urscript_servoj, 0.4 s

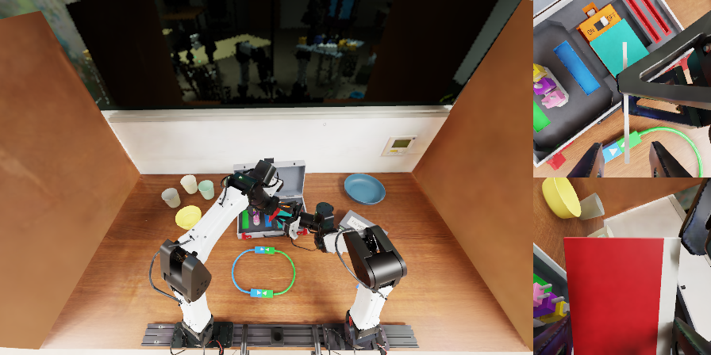R joints 15 106 42 59 -53 -74, 382 -6 179, 37 93 -4, 35 -9 93, 53. L joints -31 102 106 -67 5 -1, 360 24 238, 31 -30 -90, -52 -85 10, 28. Camera -75 20 878, 68 2 -74, 1 -100 -2
servoj([0.2567, 1.8484, 0.7373, 1.0353, -0.9246, -1.2847]) # right
rq_move(110) # right
servoj([-0.5367, 1.7886, 1.8426, -1.1743, 0.0954, -0.0204]) # left
rq_move(180) # left

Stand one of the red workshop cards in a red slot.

servoj([0.2566, 1.8484, 0.7374, 1.0350, -0.9246, -1.2812]) # right
rq_move(120) # right
servoj([-0.5458, 1.8033, 1.7880, -1.1185, 0.0890, -0.0320]) # left
rq_move(183) # left
